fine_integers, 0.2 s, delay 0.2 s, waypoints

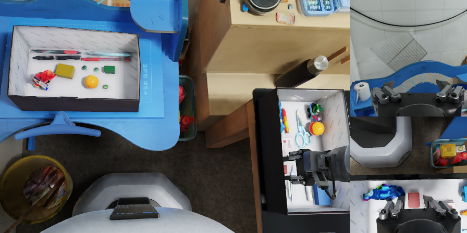R 170 -418 96, 0 14 -99, 100 -3 0, 39. L 414 325 327, 93 -27 -26, -28 -96 0, 90. Camera 153 0 906, 21 -14 -97, -4 -99 13
16991,-41769,9569,-21819,-21159,-1503,3950,41407,32488,32714,23499,-3343,17946,8980

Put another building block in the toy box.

17694,-40577,17845,-21817,-21132,-1470,3912,41407,32488,32714,23499,-3343,17946,8980
